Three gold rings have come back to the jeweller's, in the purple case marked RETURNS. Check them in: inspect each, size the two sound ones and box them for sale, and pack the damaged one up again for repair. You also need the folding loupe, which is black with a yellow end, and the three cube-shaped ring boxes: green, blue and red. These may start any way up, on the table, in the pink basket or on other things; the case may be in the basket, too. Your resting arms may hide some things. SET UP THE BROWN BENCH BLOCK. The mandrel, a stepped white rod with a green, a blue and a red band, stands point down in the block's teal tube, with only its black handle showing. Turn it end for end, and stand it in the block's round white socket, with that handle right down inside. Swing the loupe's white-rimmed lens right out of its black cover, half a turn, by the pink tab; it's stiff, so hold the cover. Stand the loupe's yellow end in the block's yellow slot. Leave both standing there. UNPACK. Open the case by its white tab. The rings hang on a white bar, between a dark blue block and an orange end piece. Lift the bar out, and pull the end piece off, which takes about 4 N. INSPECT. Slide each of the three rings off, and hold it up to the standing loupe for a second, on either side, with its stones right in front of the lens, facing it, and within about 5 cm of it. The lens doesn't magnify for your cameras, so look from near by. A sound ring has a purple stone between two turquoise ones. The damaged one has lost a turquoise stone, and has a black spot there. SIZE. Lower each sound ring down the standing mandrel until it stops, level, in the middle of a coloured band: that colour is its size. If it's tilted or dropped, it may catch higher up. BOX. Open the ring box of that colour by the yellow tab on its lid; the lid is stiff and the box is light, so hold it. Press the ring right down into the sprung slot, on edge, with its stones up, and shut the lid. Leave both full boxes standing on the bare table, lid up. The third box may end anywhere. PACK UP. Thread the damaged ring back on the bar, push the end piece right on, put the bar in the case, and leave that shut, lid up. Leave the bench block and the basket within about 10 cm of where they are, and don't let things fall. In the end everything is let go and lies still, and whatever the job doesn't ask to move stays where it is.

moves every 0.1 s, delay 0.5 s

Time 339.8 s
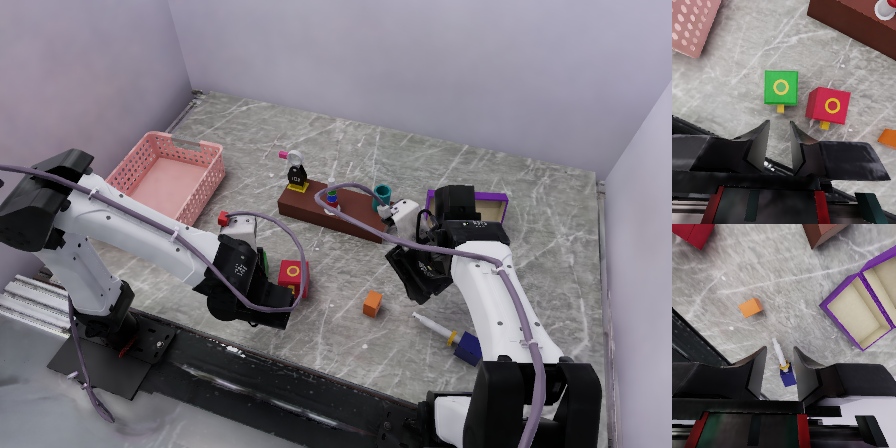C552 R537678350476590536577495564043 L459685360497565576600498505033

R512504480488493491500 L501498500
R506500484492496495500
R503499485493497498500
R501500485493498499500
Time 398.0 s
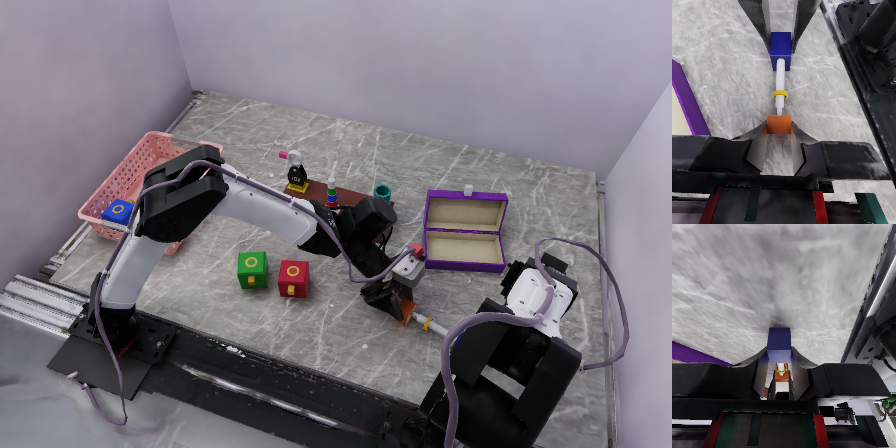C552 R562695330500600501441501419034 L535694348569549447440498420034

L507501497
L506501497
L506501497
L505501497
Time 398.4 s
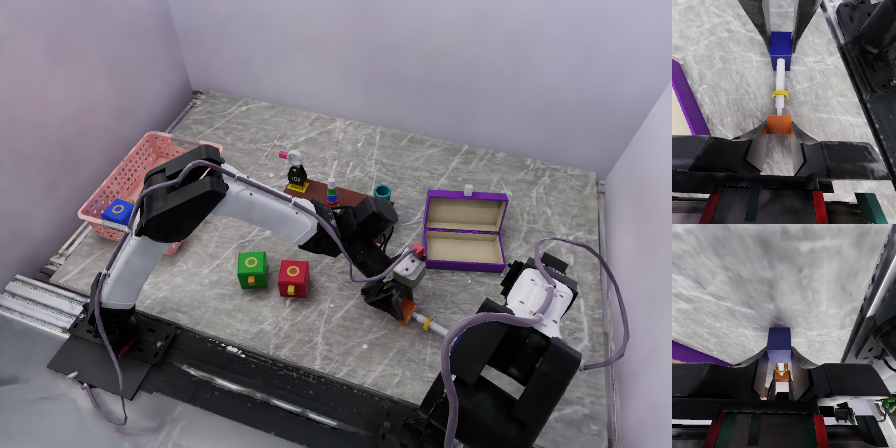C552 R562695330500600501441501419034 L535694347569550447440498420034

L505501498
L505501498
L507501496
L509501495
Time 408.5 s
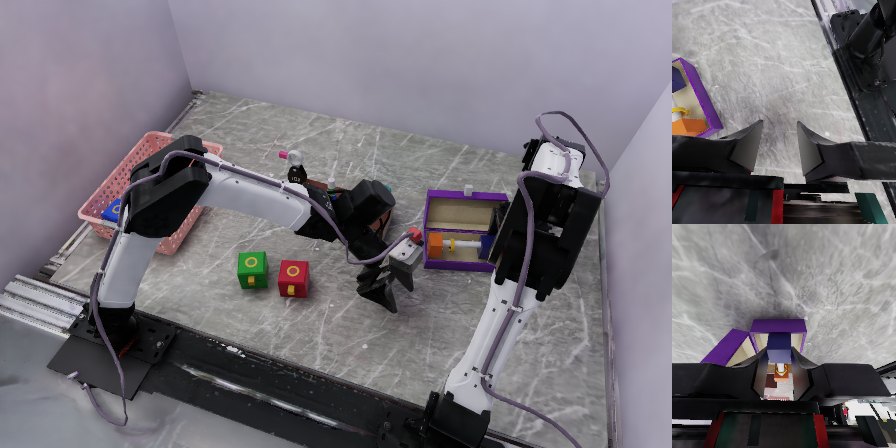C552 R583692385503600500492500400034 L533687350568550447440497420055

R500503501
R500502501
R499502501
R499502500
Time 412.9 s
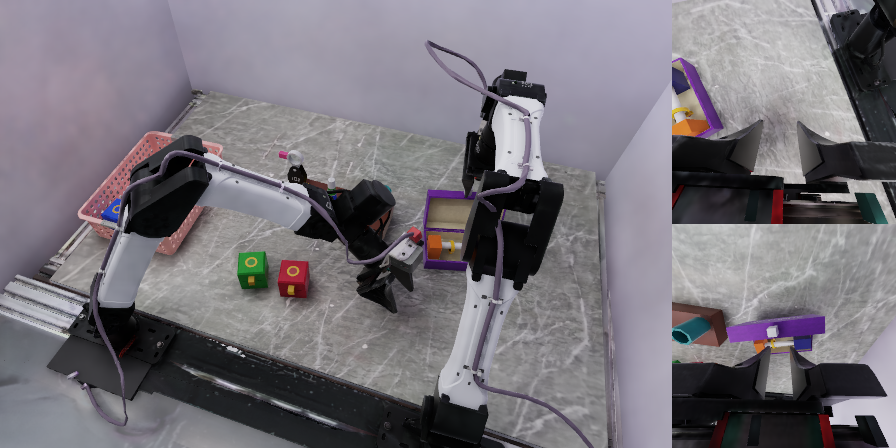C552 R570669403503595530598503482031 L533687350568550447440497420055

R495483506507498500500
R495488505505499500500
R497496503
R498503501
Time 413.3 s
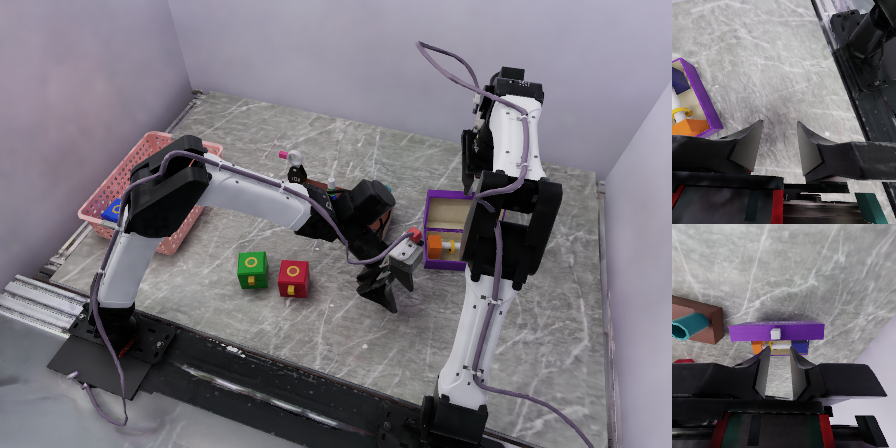C552 R570669404502595532599501489031 L533687350568550447440497420055

R500506500
R501506499
R501505500
R501505500
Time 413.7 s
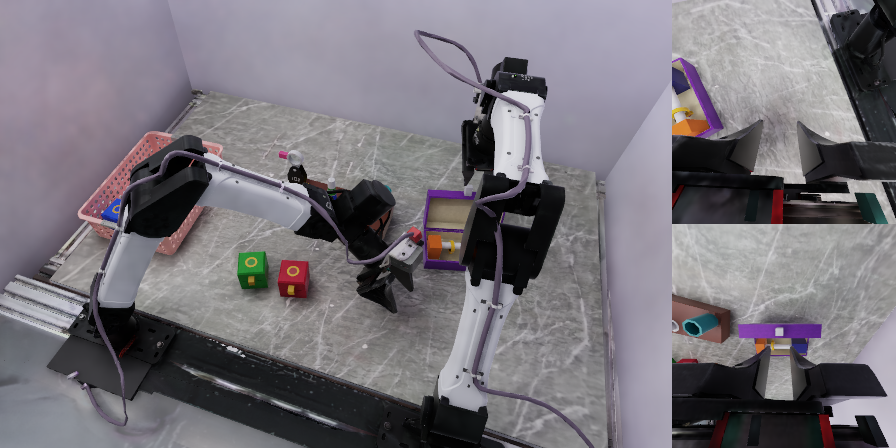C552 R568663406502592539600501492031 L533687350568550447440497420055

R501505500
R501505500
R501505500
R501505500
R501505500
R501504500
R501504500
R501503500
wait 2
R500498499
R500498499
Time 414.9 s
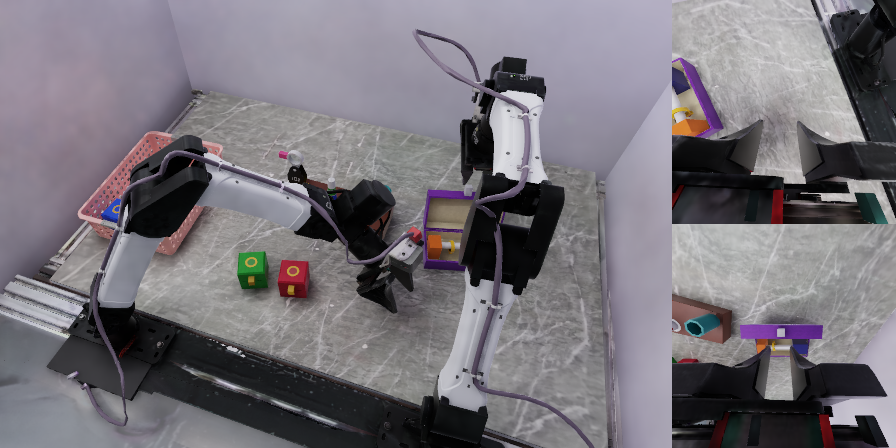C552 R568663406502592540600502492031 L533687350568550447440497420055

R501505504
R501510508502500499500
R501514511
R502514511
R501515509
R501515507
R500515506
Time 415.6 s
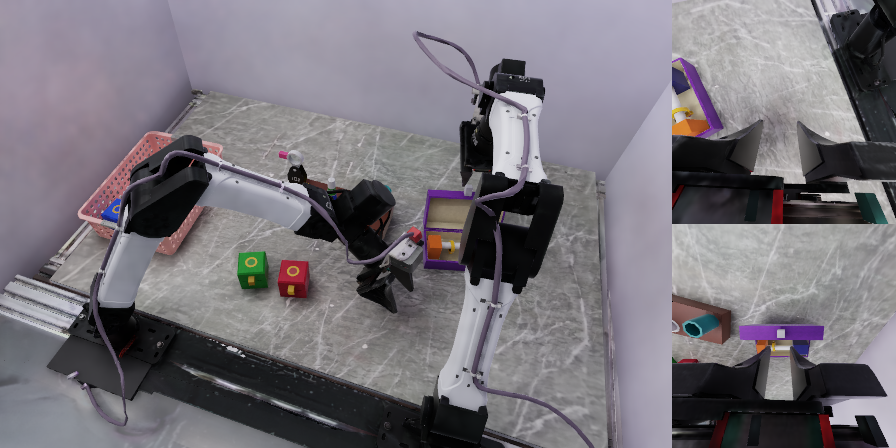C552 R568664406501592539600502492031 L533687350568550447440497420055

R500515506
R500515506500500499500
R499515505
R499512504
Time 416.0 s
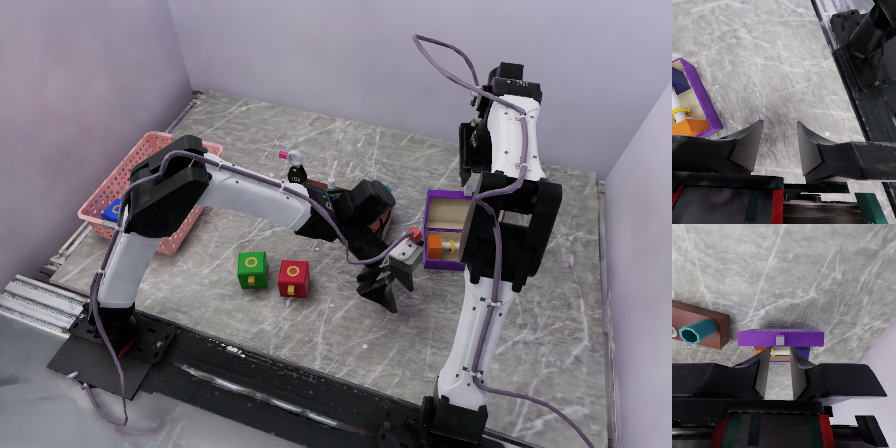C552 R568667408502592540600502492031 L533687350568550447440497420055

R499510503
R499507503
R499506503
R499506502
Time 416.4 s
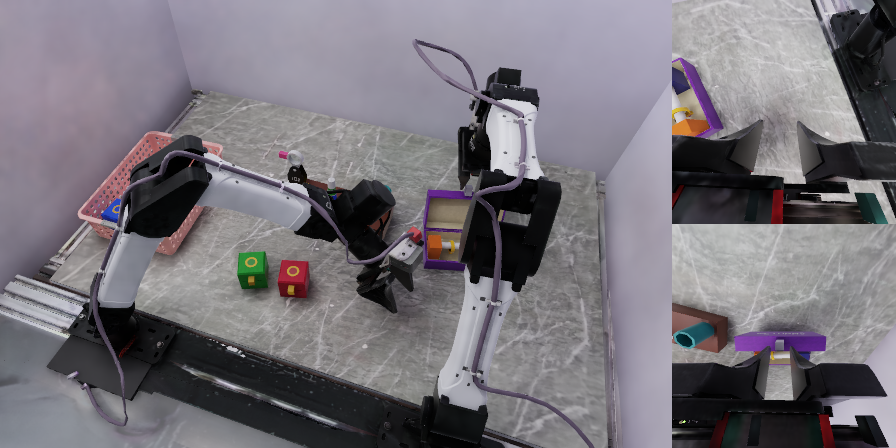C552 R569670409502592540600502491031 L533687350568550447440497420055

R498506502
R499506502
R499504501
R501502501
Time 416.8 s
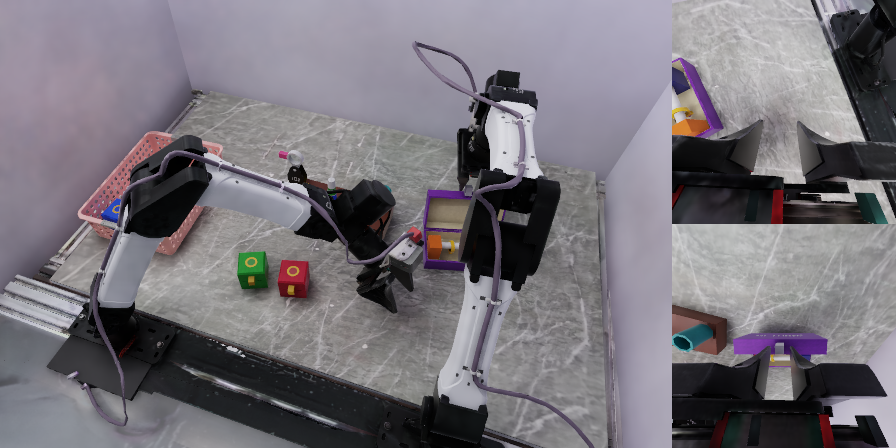C552 R569671409502592540600502491031 L533687350568550447440497420055

hold
hold
hold
hold
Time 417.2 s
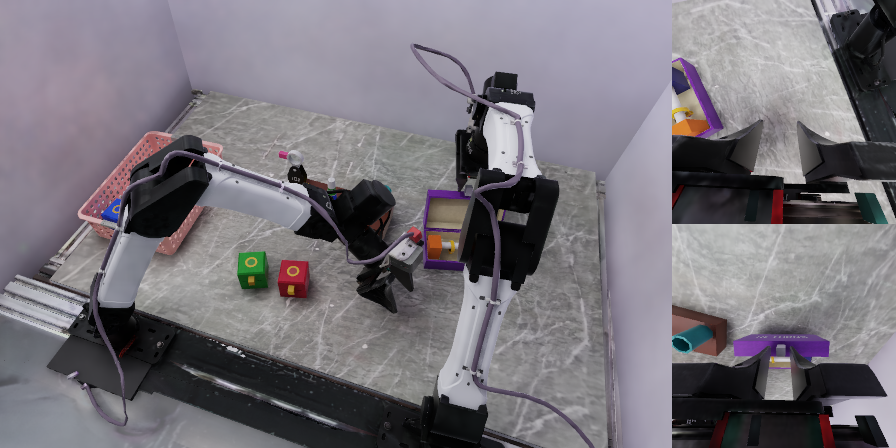C552 R568673410501592540600502492031 L533687350568550447440497420055

R500499499499500500495
R500499499499500501495
R500499499499500501495
R500498499500500500495
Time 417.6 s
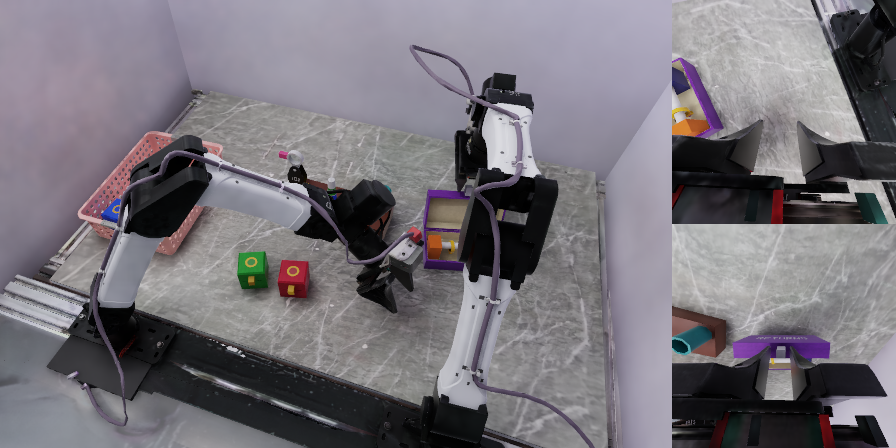C552 R568673410502592540600501492031 L533687350568550447440497420055

R500496500500500500495
R500496499500500500495
R500496499500500500495
R500497500500500500495
R500498500500500500495
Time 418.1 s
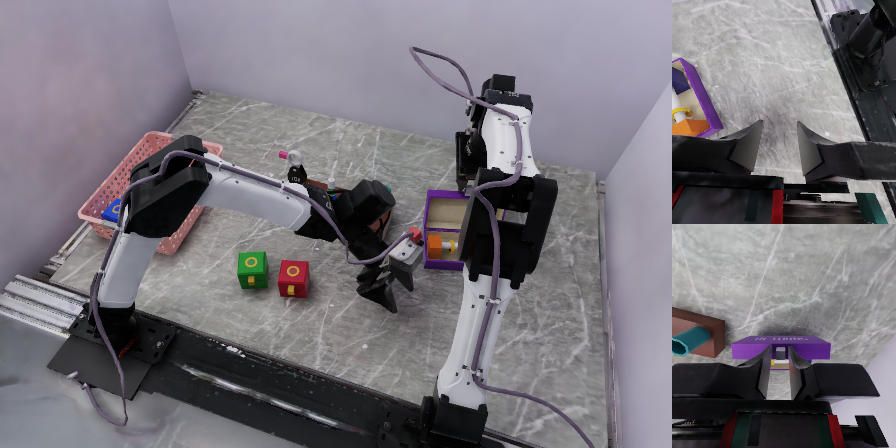C552 R568674410502592539600501492026 L533687350568550447440497420055

R500498501501500500495
R500500501501500500495
R500500501501500501495
R499500501501500501495
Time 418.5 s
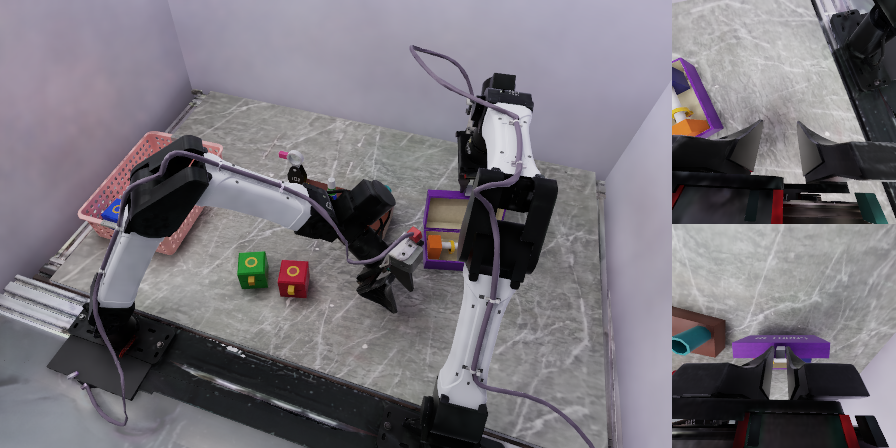C552 R568673410502592539600501492018 L533687350568550447440497420055

R499500501501500501495
R498500501501499501508
hold
hold
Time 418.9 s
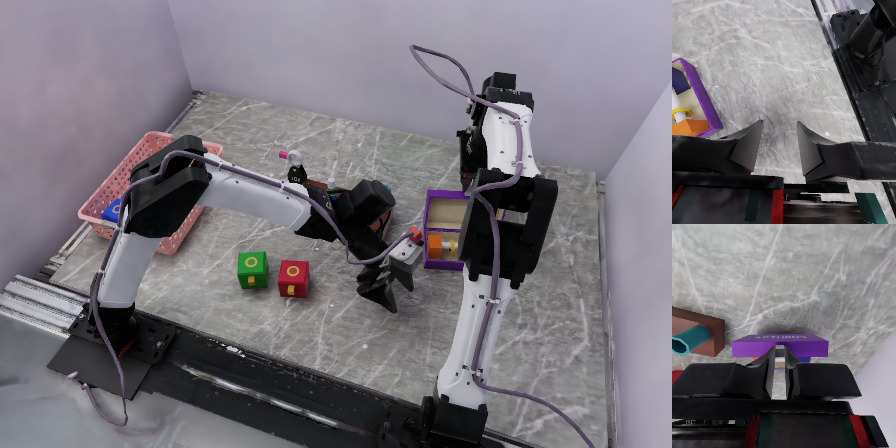C552 R568673410503592539600501491014 L533687350568550447440497420055

hold
hold
hold
hold
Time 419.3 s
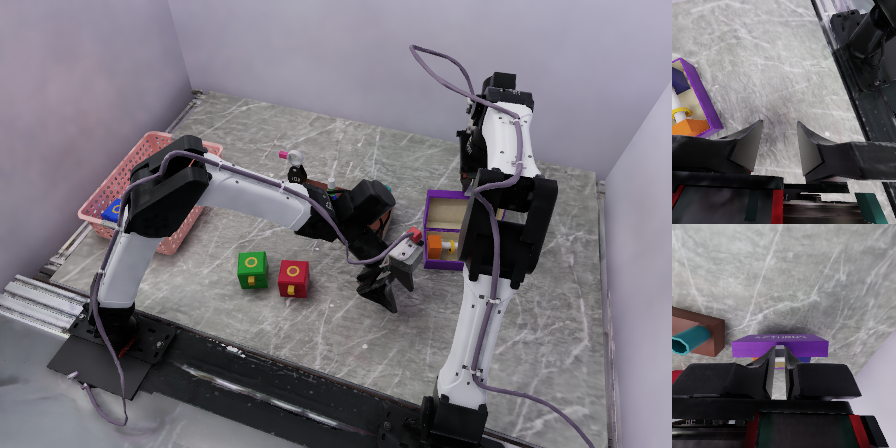C552 R568673410503592539600501491014 L533687350568550447440497420055

hold
R499499498
R502485505519499498500
R505470511539499496500
R504463499548499495500
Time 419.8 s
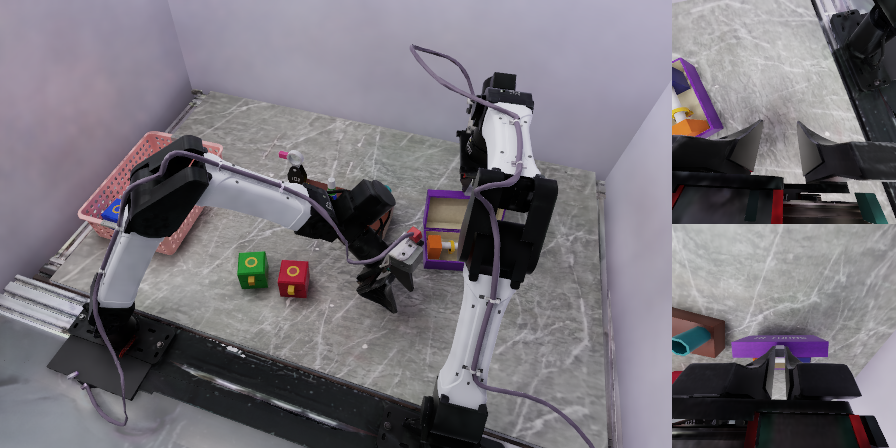C552 R569673410503592539600501491014 L533687350568550447440497420056

R502457491549499495500
R501464486547499495500
R500468483545499495500
R499480478536499496500
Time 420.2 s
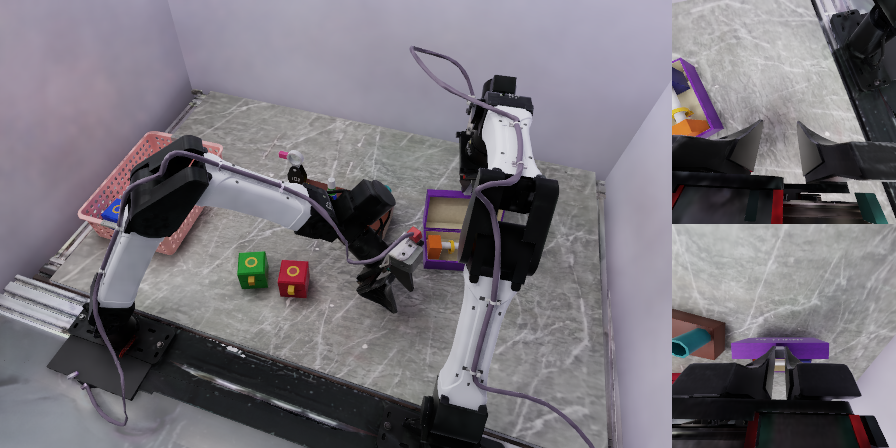C552 R568674410502589546600501492014 L533687350568550447440497420056

R499491475527500498500
R498500476514500499500
R498507474503500500500
R498510477497500500500
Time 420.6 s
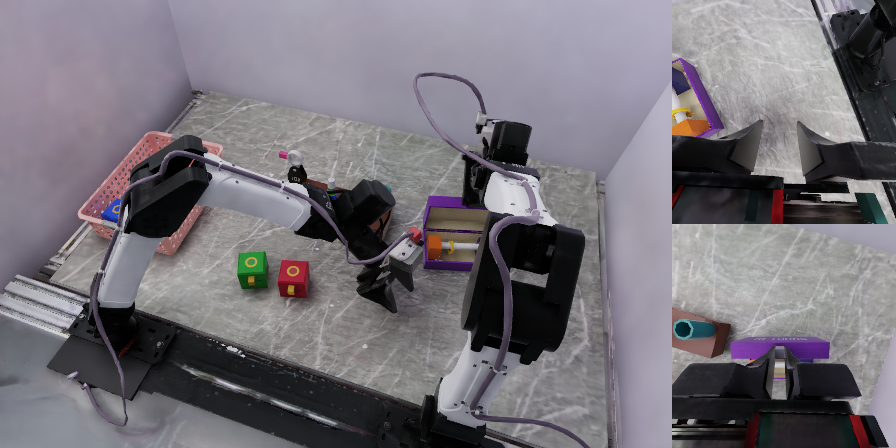C552 R567670400504565576600501493014 L533687350568550447440497420056

R499511478496500500500
R500516477494500500500
R500520477493500500500
R500523480493500500500
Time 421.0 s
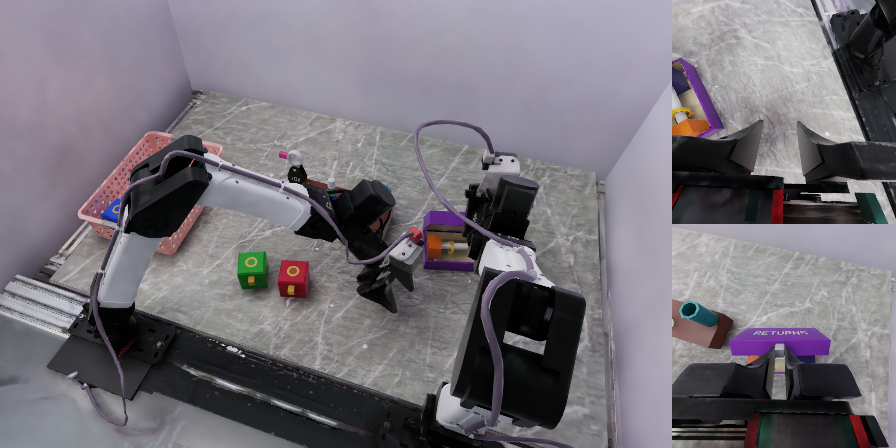C552 R567671389505547588600501493014 L533687350568550447440497420056

R501526481493501500500
R501531483492501500500
R501534485492501500500
R501536488494501500500
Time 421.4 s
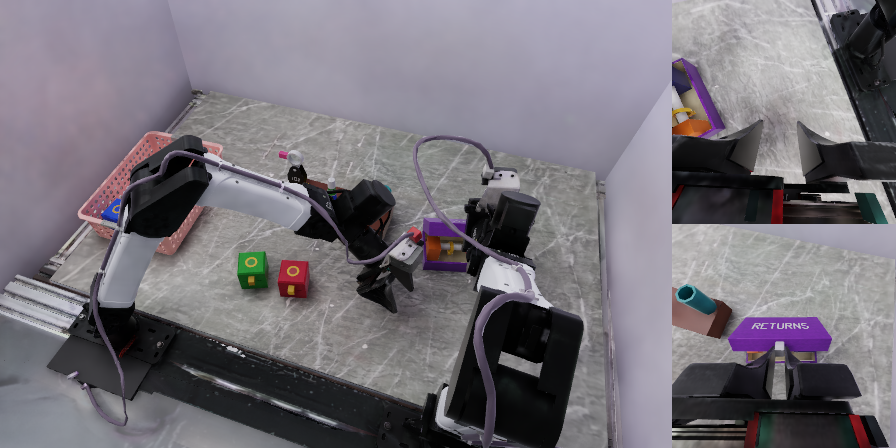C552 R566674383505549587600501493014 L533687350568550447440497420056

R501539490495501501500
R502530494496501500500
R502516499
R503505502
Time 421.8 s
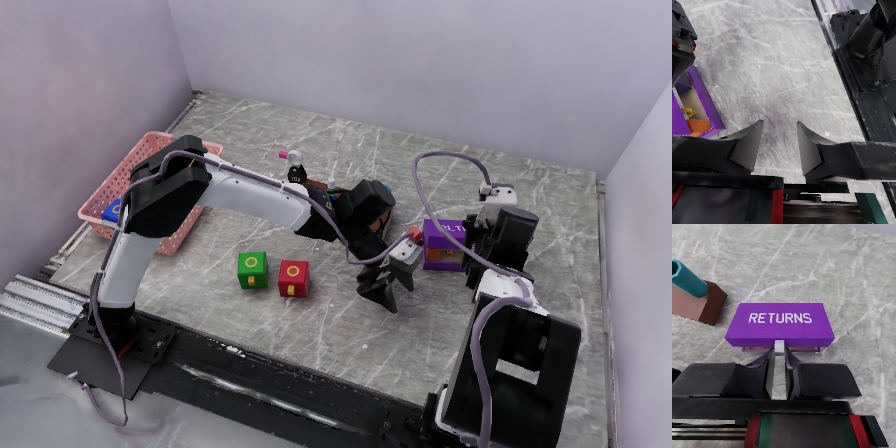C552 R565680378505553585600501494014 L533687350568550447440497420056

R503504502
R504504502
R503504502
R503503501
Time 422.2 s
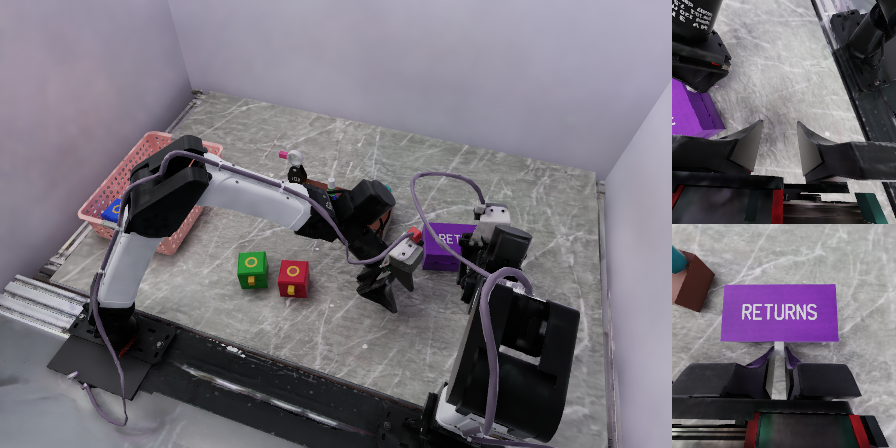C552 R565691374504557582600502493014 L533687350568550447440497420056

R503503500
R503503499
R502503499
R502503499499501500522
R502503499498501500522
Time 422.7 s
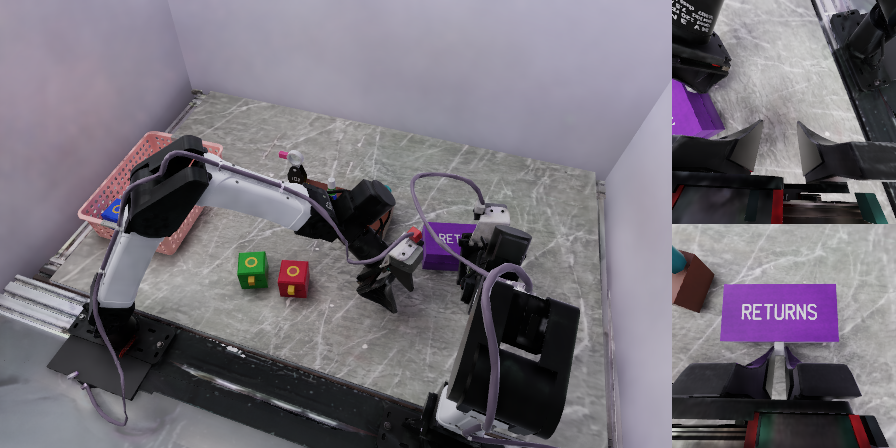C552 R565691374504557582600502493014 L533687350568550447440497420056

R502502499499501500517
R502498500
R502497500
R502497500
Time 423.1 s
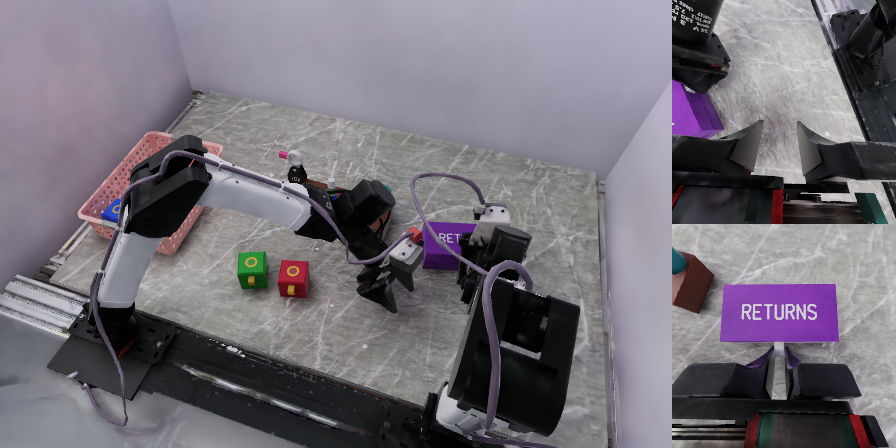C552 R565691375504557582600502493016 L533687350568550447440497420056

R502497500
R498494490499500500500
R495491479497499501500
R495491480
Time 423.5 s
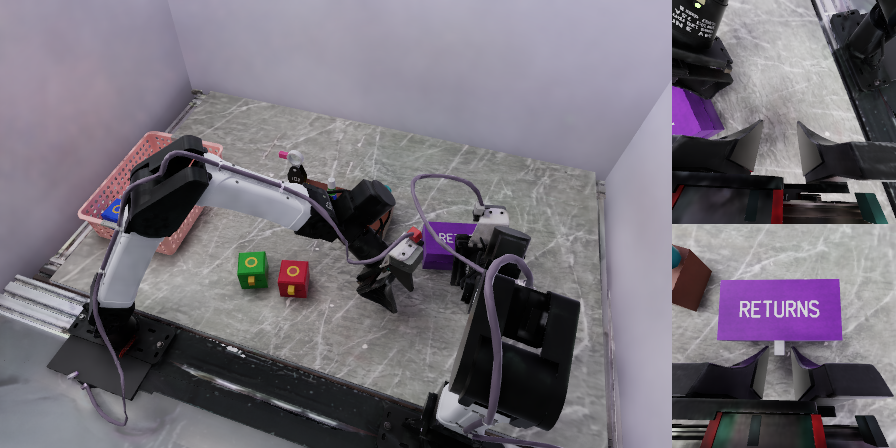C552 R565692374504558581600502493035 L533687350568550447440497420056

R496486480499499500500
R495484480
R496479485500498501500
R497471492502498500500
R497478499502497500500
R497485503501497500500
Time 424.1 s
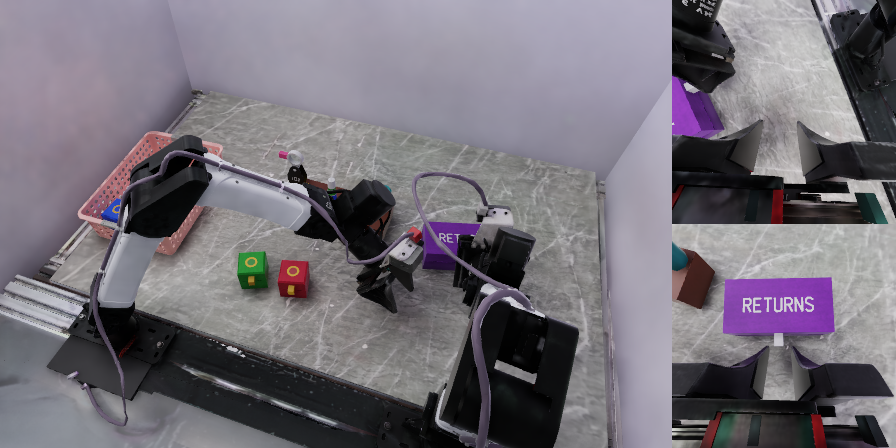C552 R565688371506558582600502492035 L533687350568550447440497420056

R497492503501497501500
R497494503501497501500
R498493504502497500500
R498492505502497500500
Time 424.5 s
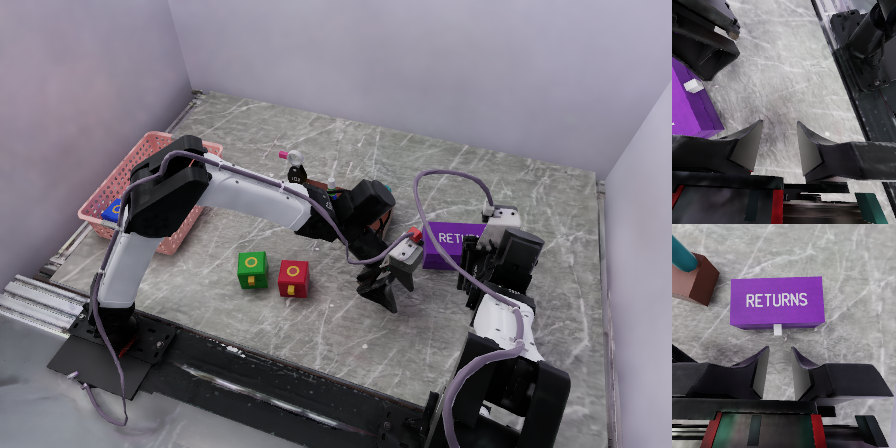C552 R565683367507557582600501490035 L533687350568550447440497420056

R499492505502497500500
R499493504
R499497502
hold
